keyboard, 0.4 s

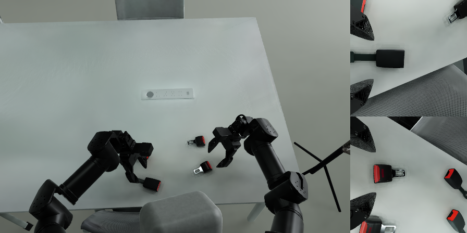R 177 1198 456, -46 84 -29, -39 11 91, 78. L -145 1193 381, 32 89 -31, -31 -21 -93, 74. Camera 1271, 0 87 50, 100 0 0

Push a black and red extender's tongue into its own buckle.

R> a2 f8 q1 l1 x1 L> d4 f8 s2 i1 l1 x1
